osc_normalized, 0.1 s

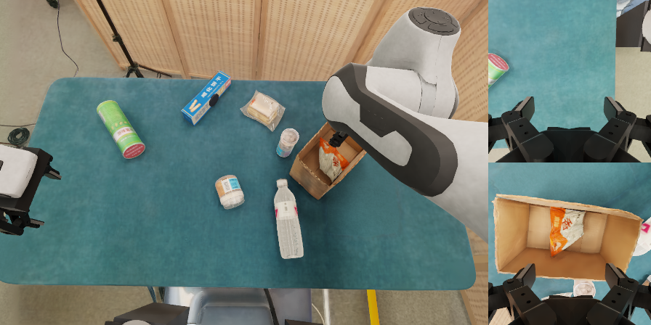R 574 -214 215, 0 4 -100, -86 51 2, 85. L 310 391 296, -2 1 -100, -100 -1 2, 85. Camera 228 -4 817, 36 4 -93, 11 -99 0

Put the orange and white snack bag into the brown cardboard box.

[-0.001, -0.003, -0.001, -0.005, 0.002, -0.001, -0.99, 0.000, 0.000, 0.000, 0.000, 0.000, 0.000, -1.00]
